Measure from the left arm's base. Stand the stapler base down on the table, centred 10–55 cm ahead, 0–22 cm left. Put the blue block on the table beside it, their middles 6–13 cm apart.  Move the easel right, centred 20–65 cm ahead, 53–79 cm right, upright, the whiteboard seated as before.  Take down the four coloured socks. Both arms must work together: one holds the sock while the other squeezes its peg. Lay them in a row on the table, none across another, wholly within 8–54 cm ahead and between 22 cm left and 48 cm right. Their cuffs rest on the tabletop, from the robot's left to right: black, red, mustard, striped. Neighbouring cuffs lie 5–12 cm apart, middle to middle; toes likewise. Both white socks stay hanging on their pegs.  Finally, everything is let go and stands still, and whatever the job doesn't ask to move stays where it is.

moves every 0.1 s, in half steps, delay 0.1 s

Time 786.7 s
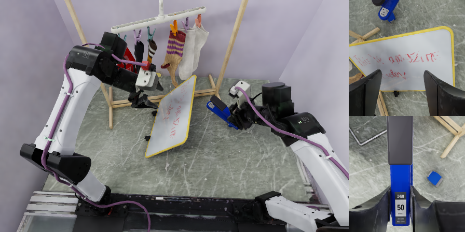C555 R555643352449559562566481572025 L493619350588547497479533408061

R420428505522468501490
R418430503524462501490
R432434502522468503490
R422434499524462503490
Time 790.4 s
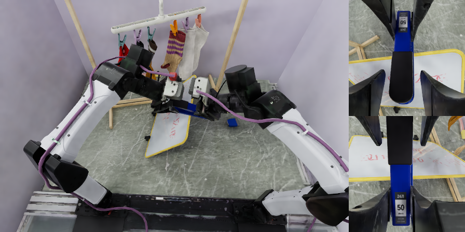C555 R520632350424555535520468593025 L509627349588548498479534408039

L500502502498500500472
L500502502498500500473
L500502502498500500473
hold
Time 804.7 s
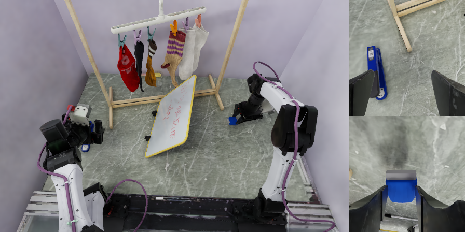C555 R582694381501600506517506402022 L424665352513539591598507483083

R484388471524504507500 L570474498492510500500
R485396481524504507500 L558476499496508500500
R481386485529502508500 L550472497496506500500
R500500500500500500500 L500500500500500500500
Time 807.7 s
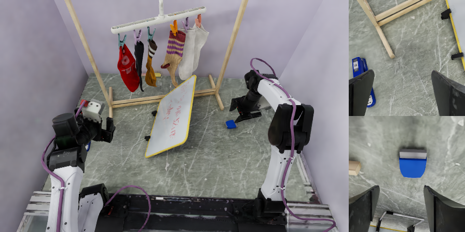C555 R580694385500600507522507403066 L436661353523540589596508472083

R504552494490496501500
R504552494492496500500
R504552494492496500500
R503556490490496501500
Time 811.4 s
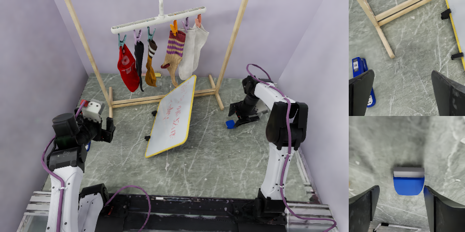C555 R581703384501600502524502403066 L436661353523540589596508472083

R502506496
R502504494
R502502492
R502502492
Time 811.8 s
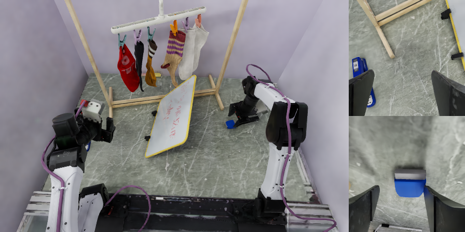C555 R581704385501600503524502403066 L436661353523540589596508472083

R502502492
R502502492
R502502492
R500496500
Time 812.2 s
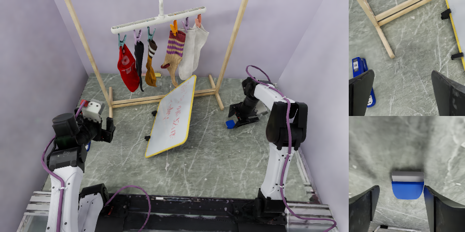C555 R581705384501600502524502403066 L436661353523540589596508472083

R500490506
R500488506
R500490506
R500490506
R498494504502502500500
R496498500500502500500
R494502496498502500500
R494506496
R494510498
R494510498
R494510496
R494510494
R494510494
R494510494
R494510492
R496510492
R496510494
R498506498
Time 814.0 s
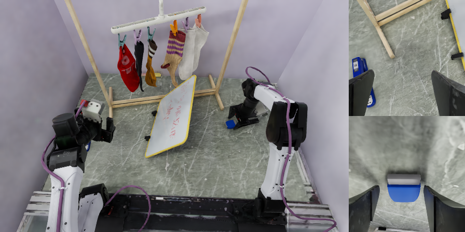C555 R581706383501600500524500403066 L436661353523540589596508472083

hold
hold
R498508498
R496514496
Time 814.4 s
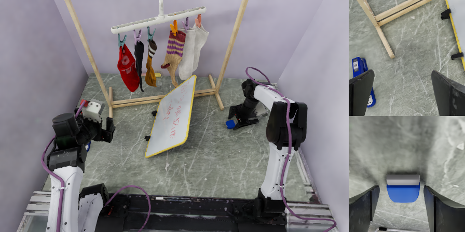C555 R581707382501600500523500403066 L436661353523540589596508472083

R496514494
R496512496
R496506500
R496504500
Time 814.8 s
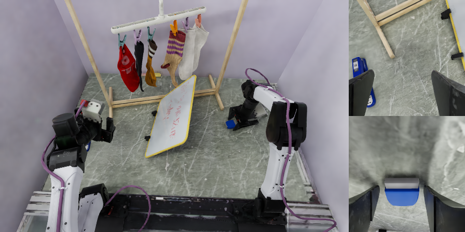C555 R581708382501600500522500403066 L436661353523540589596508472083

R496504498
R496504498
R496504498
R496504498
R496502498
R496504498
R496502498
R496504498
R498502498
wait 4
R500502498500500500460 L528488494502506504500
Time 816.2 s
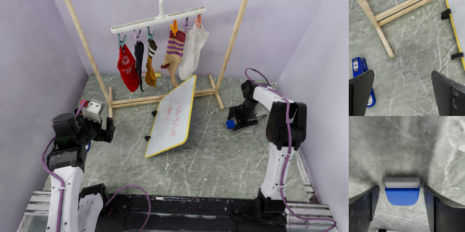C555 R581708382501600500523500403066 L436661353523540589596508472083

R500502498500500500460 L553474489504512508500
R500502500500500500460 L577462481505518512500
R502502502500502500460 L549468485505510510500
R502476500502502500460 L541466488503504510500
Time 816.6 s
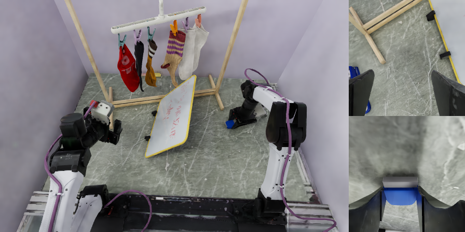C555 R580708382500600500523500403043 L444659351530539587592512462083

R500452498504502500460 L541472488501500512500
R500426496 L559466484501506514500
R500426498506502500490 L543472489503502510500
R500402494512502501490 L532474494503496510500
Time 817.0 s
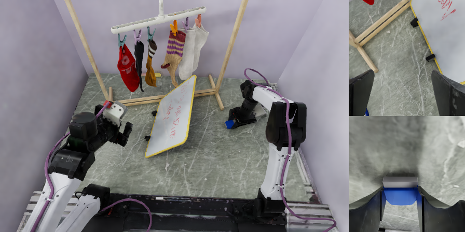C555 R580707381500600499523499403043 L457652347540538584585520451083

R498384494520504503490 L534474494501496512500
R495370490524504503490 L555464489503504514500
R495394486518502503490 L542470495503502510500
R491404477516502505490 L536474498503498510500
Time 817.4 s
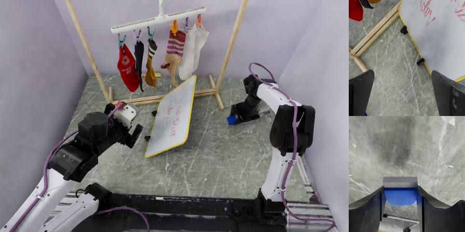C555 R579697381500600506523506403043 L465648345543538582580524446083

R488412469516504505490 L538474496503496512500
R486406461518504507490 L558460491507504514500
R488412475518504505490 L546464493507502510500
R489402481522504507490 L538468500507498510500
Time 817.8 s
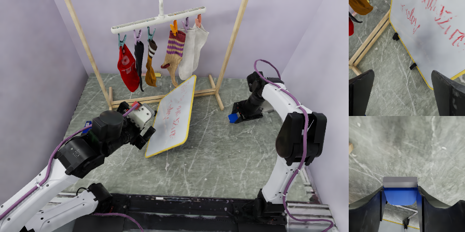C555 R577687377500599513522513403043 L475644343547540578574530440083

R489406477520504507490 L540470498505498512500
R484402467522504507490 L560460494507504514500
R486418473518502507490 L548468493505504510500
R482414471518500507490 L542470495507502510500
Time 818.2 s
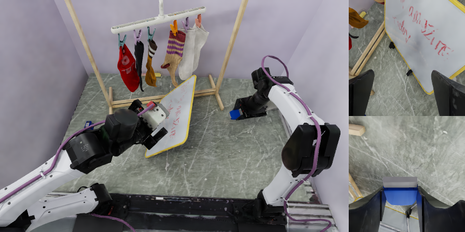C555 R575674374498597525521525405043 L486638340552541575567536435083

R478416469518498507490 L544470495507502512500
R472414462519498509490 L564460490509508515500
R476428467514498507490 L550470493507506514500
R472424464515496509490 L546472495507506514500
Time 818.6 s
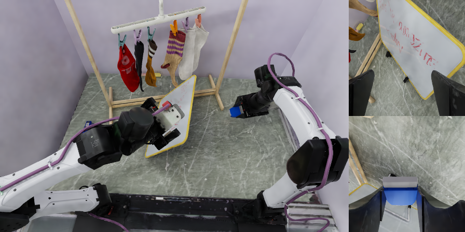C555 R571664370496594534521534408043 L496633338555541573561540431083

R468428464515494509490 L546472495509506515500
R457422458515490509490 L566462490509512517500
R466430466515492509490 L552472493509510515500
R464426462515492509490 L548476495509508515500
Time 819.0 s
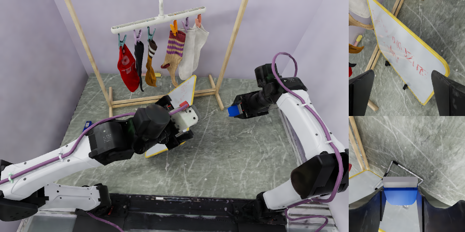C555 R567657366492592538523539411043 L504629336558542570555544429083

R460424462517490509490 L548474493509508517500
R449416457517486511490 L567462488509512517500
R460424468517490511490 L554472493509510515500
R458420470517490511490 L522492499507504514500
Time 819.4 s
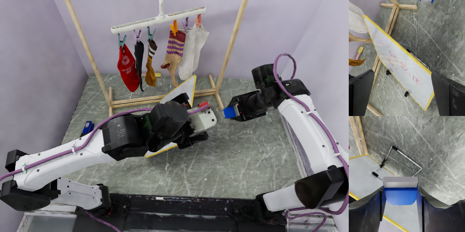C555 R559650359486590542529544415043 L516623334562543566546549426083

R454418471517490511490 L494504504505498512500
R442416463517486511490 L490502505504496508500
R432414462515482513490 L492498504504496506500
R430418462513482513490 L494496504504496504500
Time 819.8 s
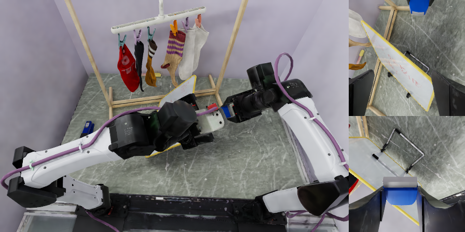C555 R552645355481588544533547418043 L518623333562545565542551425083

R430426464511482511490 L494496504
R426440468505482512490 L509504515
R428456476499484510490 L519514523
R435466484496486508490 L526520529
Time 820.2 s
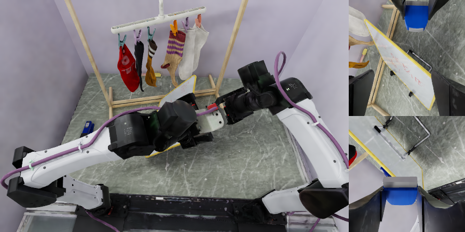C555 R538636348471585544541553425043 L517623334560545566542553426083

R443472489496488506490 L530518530
R461472490498492506490 L524510527
R480470495500496506490 L526508527500500492500
R494470500502500506490 L528510524500502492500
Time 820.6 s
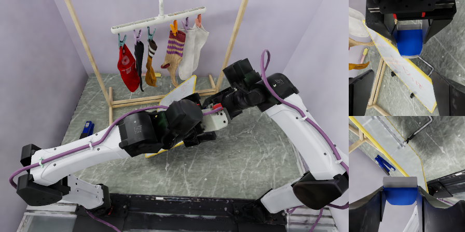C555 R530636346468586539546550426043 L520626337558546567541555427083

R500472502504500506490 L530514526498502494500
R500472504504500506490 L528516524498502494500
R500472504504500506490 L525514523498502494500
R500472504504500506490 L525510521500502494500
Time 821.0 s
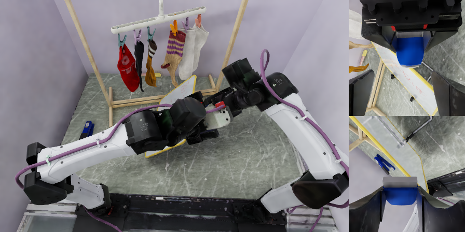C555 R529635346468587538546550426043 L522627339558546567541554427083

R500476504504500506490 L523508521500502492500
R500486502 L523508519500502494500
L519506515500502494500
L515506513500502494500
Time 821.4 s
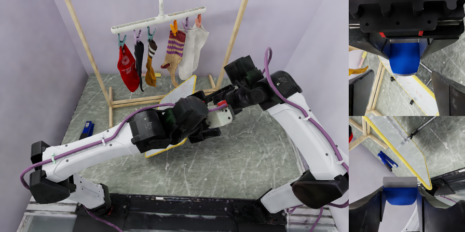C555 R529632346466585540545552427043 L524628341558546567541554427083

L513504509500502494500
L511502509498502494500
L511504509498502494500
L511504509498502494500
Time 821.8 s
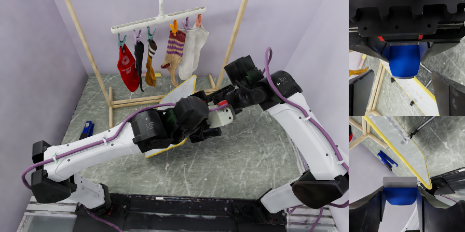C555 R529632346465585540545552427043 L524629342559546567541554427083

L508504508
L508504504
L504508500
L502510500
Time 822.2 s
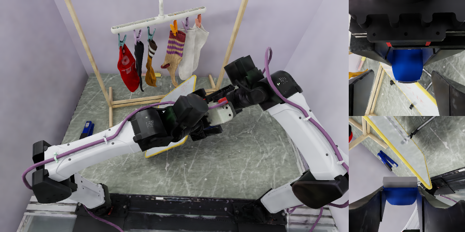C555 R529632346465585540545552427043 L525628343560544567543553427083

L500510500
L498504500
hold
hold
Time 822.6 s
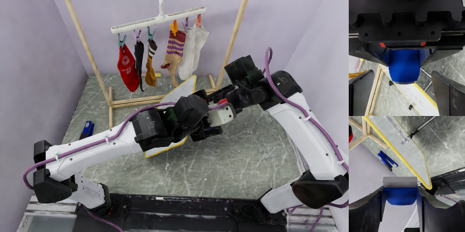C555 R529632346465585540545552427043 L526629343560544566542553426083

hold
L500502500500500500460
L504504498500500500460
L504504498500500500460
L504502500500500500460
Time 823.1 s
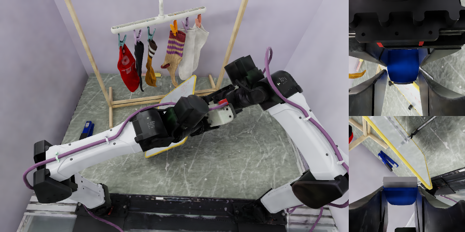C555 R529632346465585540544552427044 L526629343560545566542553426045

L502500500500498500460
L502500500500498500460
L502500500500498500460
R500502500500500500519 L502500500500498500460
R500502500500500500519
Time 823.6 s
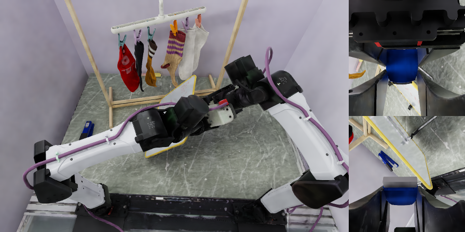C555 R529632346465585540544552427044 L526630343561545566541553426041

R500502500500500500518
L500496500
L498490498
L498488498
